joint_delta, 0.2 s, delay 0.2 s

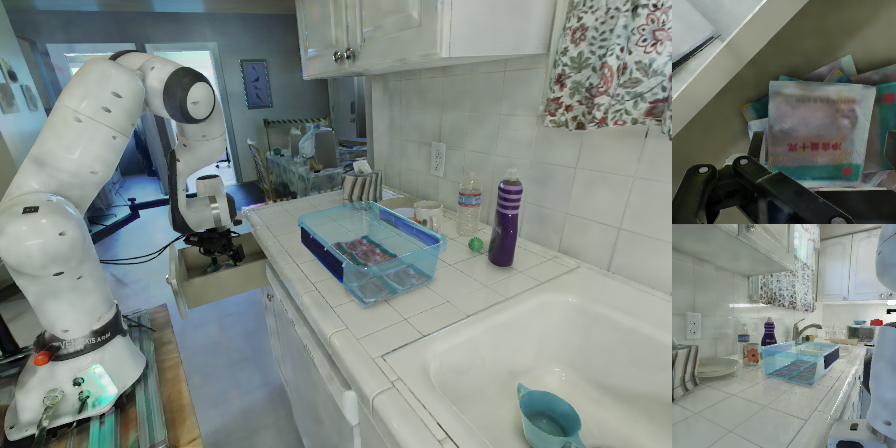R joints 10 38 29 -131 -51 165 43, 339 397 -125, 1 13 -99, -65 76 9, 88. Camera 156 -695 438, 47 79 -38, 84 -53 -7

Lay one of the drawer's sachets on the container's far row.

R536524466525477513530501
